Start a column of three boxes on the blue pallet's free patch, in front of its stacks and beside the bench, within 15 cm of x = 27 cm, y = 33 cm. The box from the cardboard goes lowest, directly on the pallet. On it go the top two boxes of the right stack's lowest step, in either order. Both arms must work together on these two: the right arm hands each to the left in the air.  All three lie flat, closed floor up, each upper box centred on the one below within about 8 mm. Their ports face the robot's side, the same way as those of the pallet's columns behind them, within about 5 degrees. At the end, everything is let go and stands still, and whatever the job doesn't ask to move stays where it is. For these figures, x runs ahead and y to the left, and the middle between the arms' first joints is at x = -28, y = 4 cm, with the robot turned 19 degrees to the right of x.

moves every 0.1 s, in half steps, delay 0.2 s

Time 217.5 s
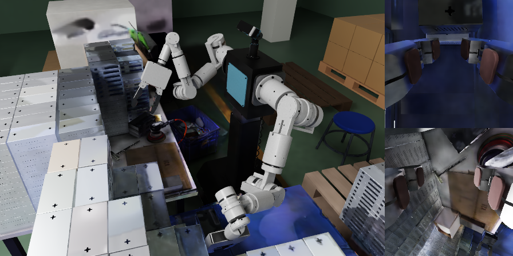C535 R422722626460584462587547513101e492699638 L527793441490591541597501523051e583725455

L499496504
L499492504
L500490504
L499490504
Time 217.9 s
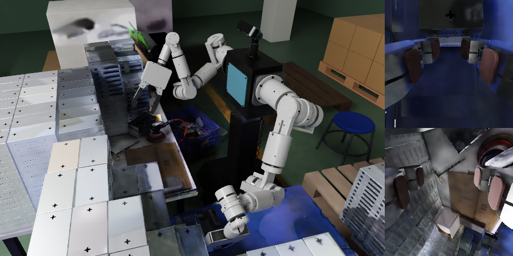C535 R422722626460584462587547513101e492699638 L527793442489591541597501523051e583725456

L499486504
L499484504
L497482503
L499482504
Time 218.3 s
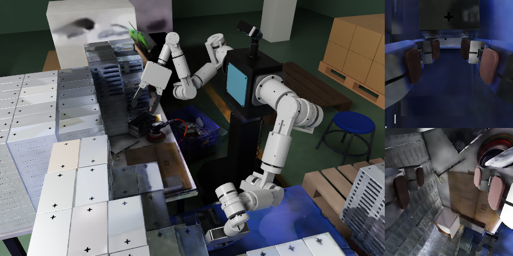C535 R422722626460584462587547513101e492699638 L528791443490591541597500523051e582725456

L499482502
L499482502
L499478497498500499500
L500474494496500499500
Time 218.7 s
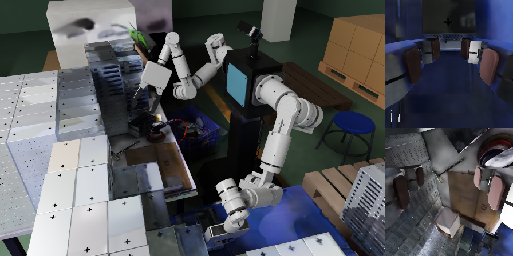C535 R422722626460584462587547513101e492699638 L527787443490591541597500523051e581724456

L500484496
L498496499
hold
hold
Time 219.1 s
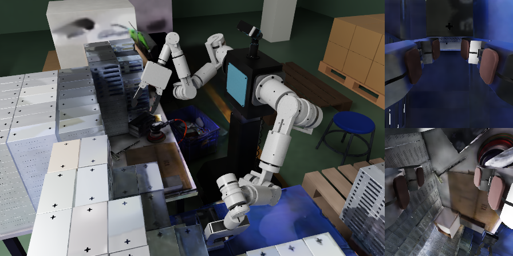C535 R422722626460584462587547513101e492699638 L527783443490591540597500523051e579723456

L497490509500500494500
L496480518500500487500
L488468532501502481500
L483460547498502476500
L485472539497502484500
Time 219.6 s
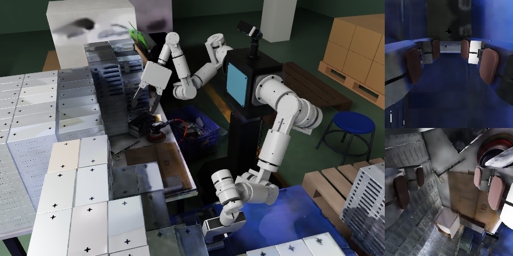C535 R422722626460584462587547513101e492699638 L526780446497592540597494524051e575721456

L487490529500502494500
L490498528500502494500
L492498527498502493500
L492496527498502495500e492500505
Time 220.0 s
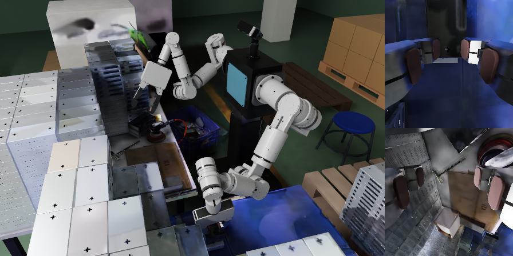C535 R422722626460584462587547513101e492699638 L524775454507592539596483523051e565717458

L492496527500500496500e494498504
L493498525500500494500
L493498519
L495498519499502497500
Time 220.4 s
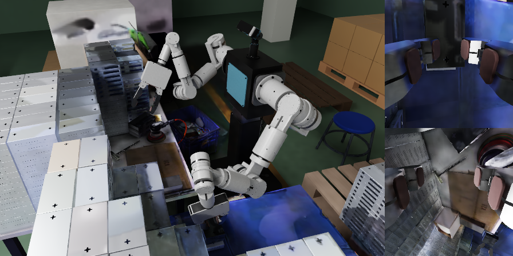C535 R422722626460584462587547513101e492699638 L522775459511592538595479523051e563717460

L495500524498502495500
L491500529
L491500529500500496500e496500505
L492500527e497500501
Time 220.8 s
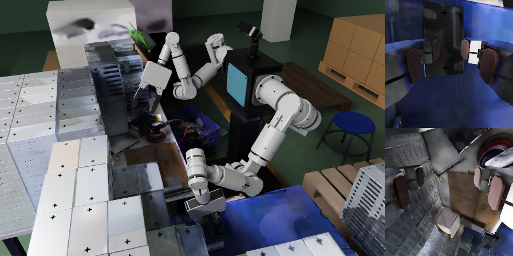C535 R422722626460584462587547513101e492699638 L521775464515591538594475522051e560717463

L492500527500502496500
L492500527498502495500
L495500519
L494498521
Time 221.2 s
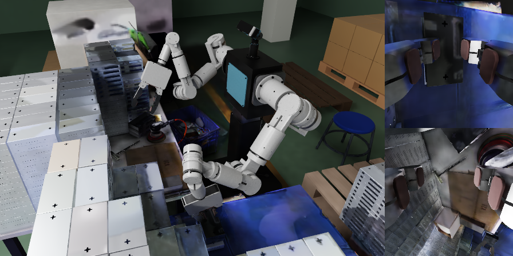C535 R422722626460584462587547513101e492699638 L519775470518591537594473522051e558717465

L495500526499500497500e499502504
L492500527e499502502
L492500527498502499500
L494500528498502499500
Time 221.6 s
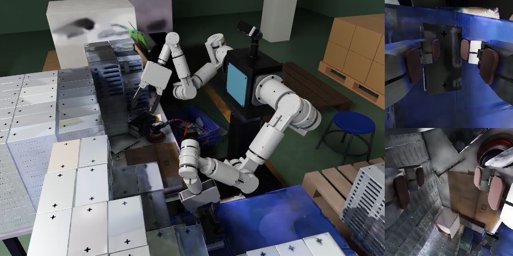C535 R422722626460584462587547513101e492699638 L518774475520591536593471522051e556717468

L493500530499502497500
L492500527
L495500519e501500498
L495502519498500499500e501500496
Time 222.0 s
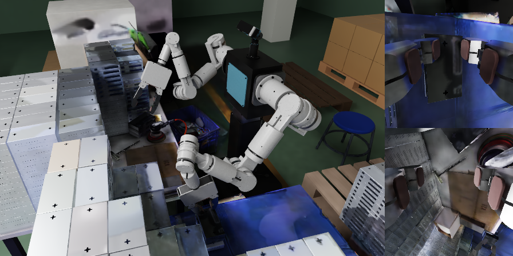C535 R422722626460584462587547513101e492699638 L516774481521591535593471522051e555718470

L494502521
L495500526498502499500
L493500530
L491500529498502499500
